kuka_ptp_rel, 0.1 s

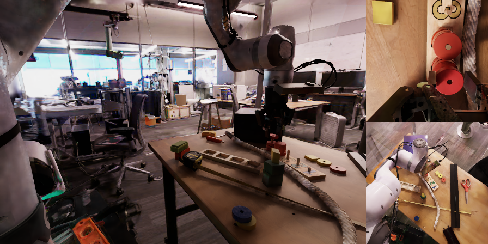R joints -3 38 0 -87 -1 125 -62, 709 -35 74, 0 0 -100, -86 51 0, 36. Camera 69 -308 265, 62 75 -22, 77 -64 -3

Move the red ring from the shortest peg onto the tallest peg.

PTP_REL {A1 -0.03, A2 0.27, A3 -0.01, A4 0.01, A5 0.01, A6 0.27, A7 -0.04}
GRIP(25.2)
